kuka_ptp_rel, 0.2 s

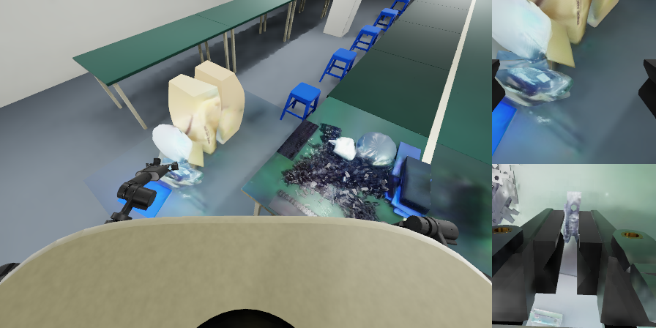R joints -122 57 113 -103 40 83 106, 242 -537 49, 0 1 -100, -89 45 1, 8. L joints -81 -91 104 -100 20 45 -20, 608 416 186, 75 2 -66, 1 -100 -3, 78. Torso joints 309. Base. Camera 120 0 935, 54 0 -84, 0 -100 0

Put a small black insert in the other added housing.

R: PTP_REL {A1 -0.07, A2 -5.93, A3 -4.68, A4 -1.05, A5 3.49, A6 -1.73, A7 -14.23}
R: GRIP(3.4)
SET_base({forward 0.0, left 0.0, turn_left 0.05})
